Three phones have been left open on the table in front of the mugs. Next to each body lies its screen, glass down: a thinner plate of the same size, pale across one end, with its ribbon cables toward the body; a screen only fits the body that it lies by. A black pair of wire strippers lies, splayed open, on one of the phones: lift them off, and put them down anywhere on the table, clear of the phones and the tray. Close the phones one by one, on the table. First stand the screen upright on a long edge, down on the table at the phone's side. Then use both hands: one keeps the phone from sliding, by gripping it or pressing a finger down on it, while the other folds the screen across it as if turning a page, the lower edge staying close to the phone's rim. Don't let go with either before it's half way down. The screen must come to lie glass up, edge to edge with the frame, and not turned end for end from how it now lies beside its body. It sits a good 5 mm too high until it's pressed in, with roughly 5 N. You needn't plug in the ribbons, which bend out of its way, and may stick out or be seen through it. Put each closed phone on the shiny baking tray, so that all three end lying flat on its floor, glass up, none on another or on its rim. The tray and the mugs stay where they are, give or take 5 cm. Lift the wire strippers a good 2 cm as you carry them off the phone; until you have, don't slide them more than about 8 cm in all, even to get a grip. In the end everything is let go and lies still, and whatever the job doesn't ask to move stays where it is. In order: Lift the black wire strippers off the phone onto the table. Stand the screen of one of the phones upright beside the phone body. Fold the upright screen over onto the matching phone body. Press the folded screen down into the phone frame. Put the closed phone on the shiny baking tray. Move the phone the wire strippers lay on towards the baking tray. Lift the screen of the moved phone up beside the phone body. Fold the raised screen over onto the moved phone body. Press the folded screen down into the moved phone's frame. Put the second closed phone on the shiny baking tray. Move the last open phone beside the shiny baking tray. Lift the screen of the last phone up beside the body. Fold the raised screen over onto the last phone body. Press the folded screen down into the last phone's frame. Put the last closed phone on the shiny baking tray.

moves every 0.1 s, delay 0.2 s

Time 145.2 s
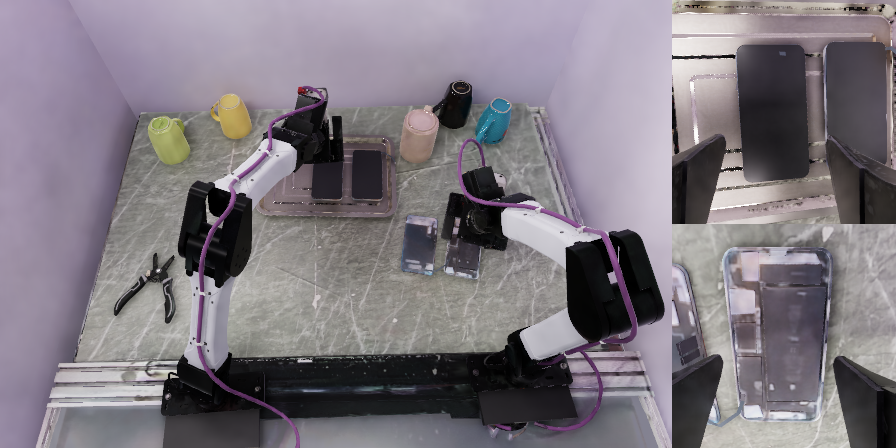C560 R571733376509588546597502478084 L487716423517570569598484492075

R500500503 L487476472501508485493
L483479463499509484495
L487479471500508486500
L487479472501508486493
L488482469500509486493
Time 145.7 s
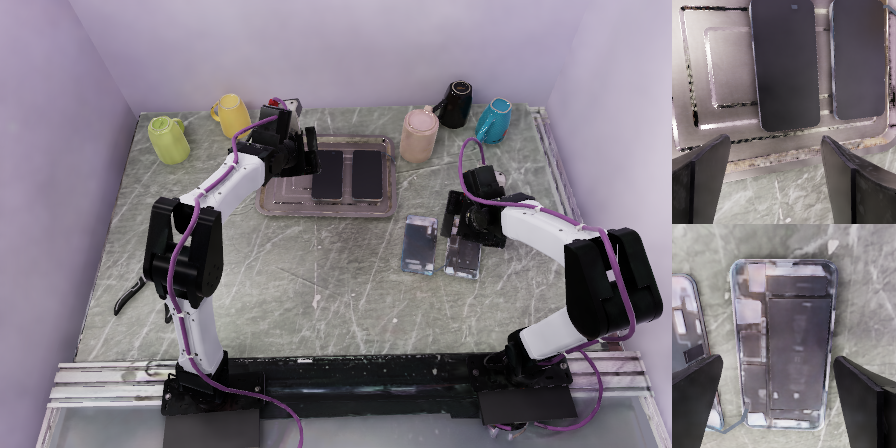C560 R571733377507588547598503478084 L477712412529570565595471489068

R500499500 L484486460498511485495
L487486468499509487500
L487487466498509487493
L489491462496509487493
L486497454493510486495
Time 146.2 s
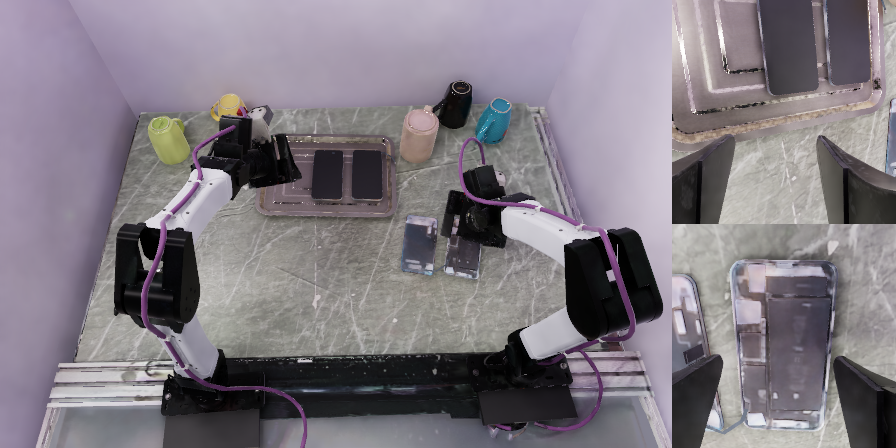C560 R571733377507588547598503478084 L468706402540565564590459486061

L487497459493508488500
L485497459493508487492
R499499500 L484497458494508485492
R499499501 L481498455493508484494
R500499500 L485498460494507486500
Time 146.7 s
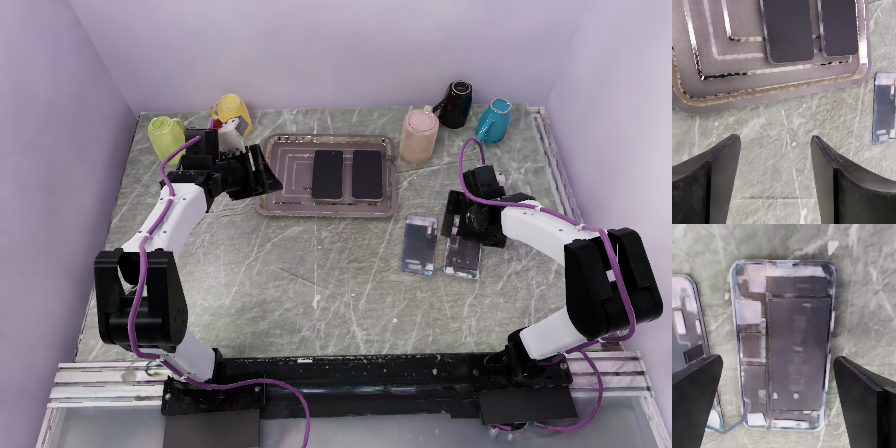C560 R571733377507588547598503478084 L460704392549562561584449484050

R499499500 L491495465495507486493
R500499500 L497496468496508487493
R500499500 L497497470496507487495
L497497473496506488500
L501497475496506489500
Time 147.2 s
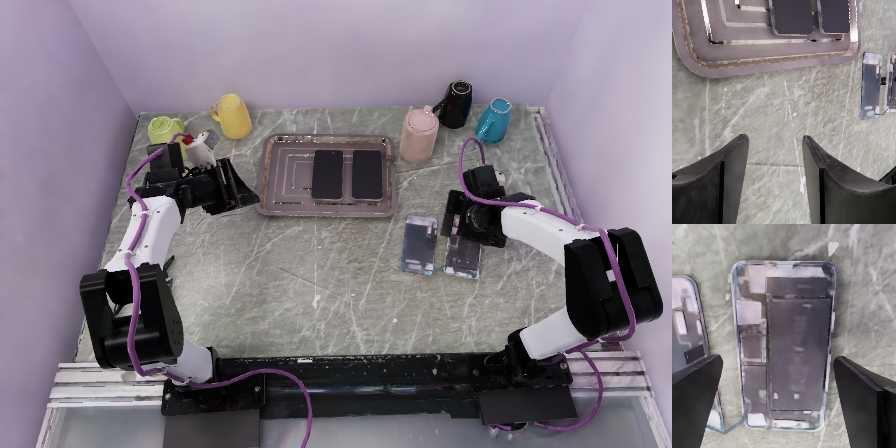C560 R571733378507588548598504478084 L450703383556558559579440485041

L503496477497506489500
L504497478497506490500
L503497478497505490500
L503497479497505490500
L504496480497505490500
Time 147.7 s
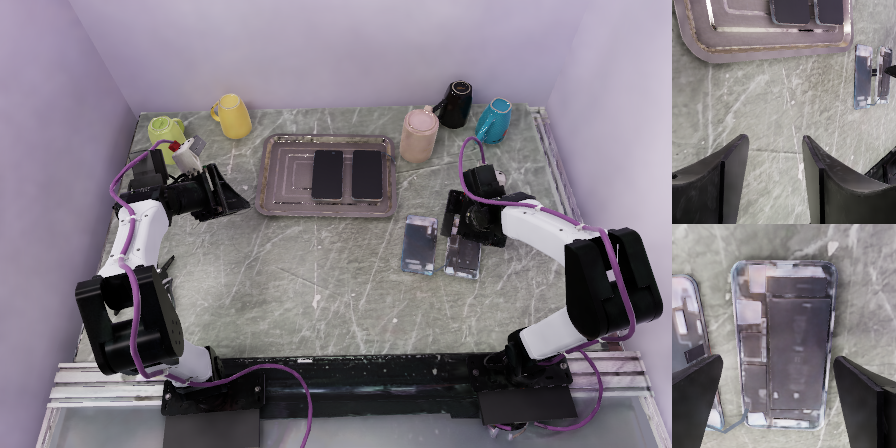C560 R571733377507588547598503478084 L446702380559556558575436485041

L507497482497505491500
R499500501 L509497484497505492500
R500500500 L510497486497505492500
L510497487498504492500
L509497488498504493500
